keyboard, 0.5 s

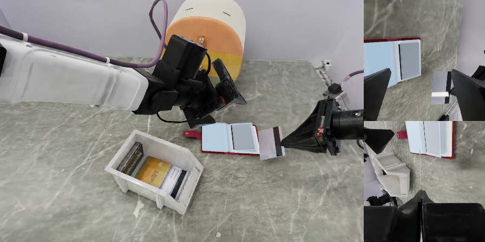R 242 397 300, -65 62 44, 63 76 -13, 0. L 117 396 392, 67 54 52, 65 -76 -5, 91. Camera 501, 2 75 66, 100 -3 0

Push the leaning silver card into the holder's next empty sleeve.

R> a4 f22 w47 q2 j2 x1 L> d2 f8
